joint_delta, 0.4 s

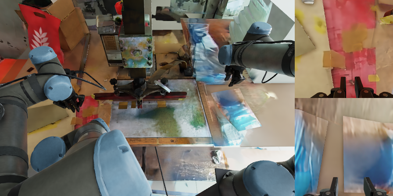R joints -78 -100 -113 -56 91 84, 519 -372 90, -1 0 -100, -95 -31 1, 41. L joints -49 -52 -145 -75 91 26, 241 388 110, 0 0 -100, 25 -97 0, 16. Camera -138 -6 739, 61 8 -79, 12 -99 -1

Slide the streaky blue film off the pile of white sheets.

R501470483547500501494 L499499501501500499499
